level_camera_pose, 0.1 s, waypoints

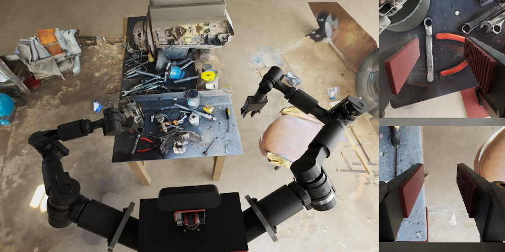R 312 1141 728, 0 98 21, 100 -1 7, 39. L -325 1130 619, 5 96 26, 97 1 -22, 51. Camera 1271, -2 87 50, 100 2 0
R578785432500598521600499507039 L419782405505596526597501478051

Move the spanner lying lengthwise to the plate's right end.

R578785432499598521600500507040 L411787405505596526598501481055
